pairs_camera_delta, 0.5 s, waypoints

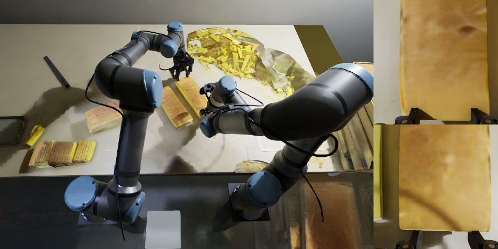R 115 -58 1144, -15 31 94, 86 -43 28, 58. L -22 -262 1261, 11 69 72, -86 43 -28, 58. Camera 988, 2 -51 -86

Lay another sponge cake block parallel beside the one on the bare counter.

R: position x=-1 y=+2 z=+7 rotation rx=+0.5 ry=+0.3 rz=+0.5 grip=+1 | L: position x=-3 y=+4 z=+9 rotation rx=-0.4 ry=-0.2 rz=+0.1 grip=+1
